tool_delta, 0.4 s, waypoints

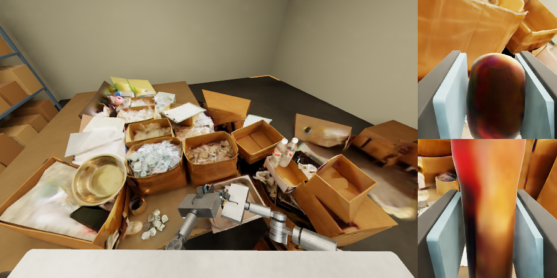R 21 654 340, -90 19 40, 39 -10 92, 24. L -3 602 350, 36 33 87, 88 -43 -20, 24. Base. Camera 880, 0 65 76, 100 1 0

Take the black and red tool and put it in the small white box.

R500500500500499502476 L499500500500500500526 B499500501
